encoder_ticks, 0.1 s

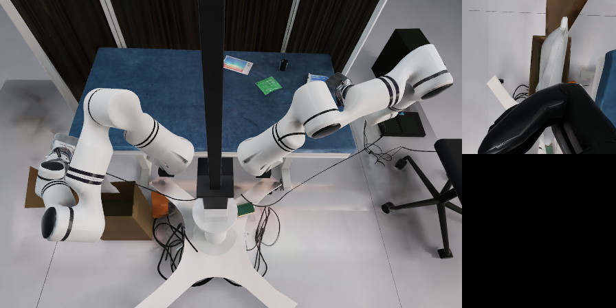R joints 23 -49 4 -91 -92 46 -21, 370 -455 134, 3 -11 -99, 87 50 -3, 52, tips -19 89 125, -31 133 143, -33 83 89, -45 83 72, -61 80 64. L joints 64 -102 -83 -106 77 -18 99, 98 530 64, -16 19 -97, 98 10 -14, 6, tips -1 99 108, 17 110 138, 23 84 90, 37 81 76, 53 79 68. Camera -391 -16 955, 51 -3 -86, 1 -100 4
2308,1489,2091,1013,999,2573,1808,52,-19,89,125,-31,133,143,-33,83,89,-45,83,72,-61,80,64,2777,883,1103,841,2923,1840,3175,6,-1,99,108,17,110,138,23,84,90,37,81,76,53,79,68

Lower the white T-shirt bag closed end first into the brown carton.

2308,1489,2091,1013,999,2573,1808,58,-19,89,125,-31,132,143,-33,83,89,-45,83,72,-61,80,64,2768,852,1100,867,2912,1829,3214,0,-1,98,109,17,110,138,23,84,90,37,81,76,53,79,68
